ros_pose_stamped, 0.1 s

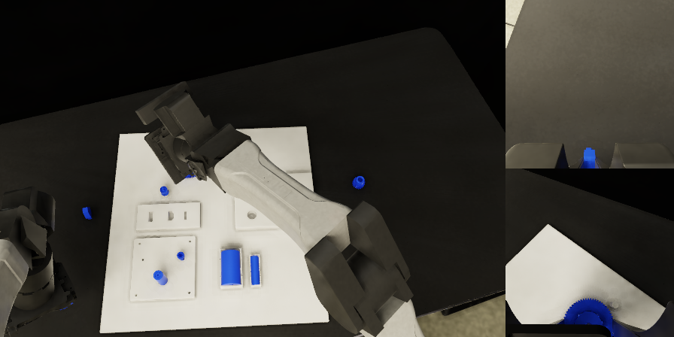R 549 6 29, 61 25 -75, 38 -92 0, 56. L 344 252 62, -14 36 -92, 95 32 -2, 10. Camera 146 -5 777, 42 -12 -90, -29 -96 0
right_pose: {position: {x: 0.5490, y: 0.0060, z: 0.0293}, orientation: {x: -0.917, y: -0.183, z: -0.348, w: 0.067}}
right_gripper: {position: 0.0560}
left_pose: {position: {x: 0.3443, y: 0.2516, z: 0.0620}, orientation: {x: -0.574, y: -0.794, z: -0.109, w: 0.165}}
left_gripper: {position: 0.0100}

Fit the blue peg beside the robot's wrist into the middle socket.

right_pose: {position: {x: 0.5472, y: 0.0061, z: 0.0584}, orientation: {x: -0.914, y: -0.182, z: -0.355, w: 0.072}}
right_gripper: {position: 0.0558}
left_pose: {position: {x: 0.3552, y: 0.2263, z: 0.1026}, orientation: {x: -0.685, y: -0.706, z: -0.132, w: 0.119}}
left_gripper: {position: 0.0000}
